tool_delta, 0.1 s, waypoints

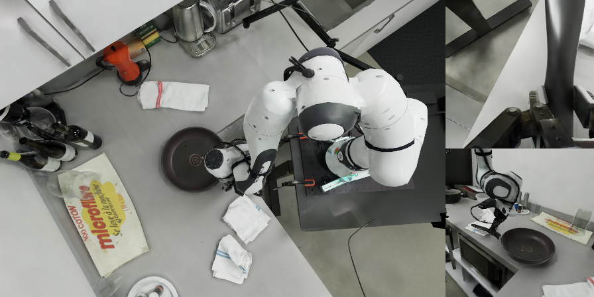R 57 1151 71, 26 96 -14, -46 -1 -89, 31. Camera 1448, 0 98 19, 100 0 0

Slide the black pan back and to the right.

R430506479502500500470
